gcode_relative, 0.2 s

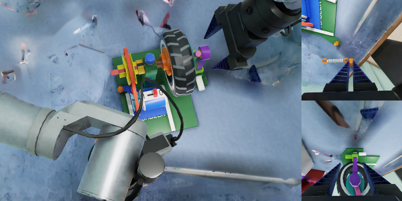R 483 -168 97, -1 32 -95, -98 -21 -6, 74. L 202 46 77, -2 0 -100, -88 -47 2, 12. Camera 155 -2 858, 27 -3 -96, -1 -100 3

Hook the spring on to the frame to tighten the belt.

T1 G91 G1 X0.0 Y0.0 Z0.0 A0.0 B0.0 C0.0 S74.3
T2 G91 G1 X34.3 Y5.3 Z4.8 A-0.8 B0.8 C-12.7 S0.0
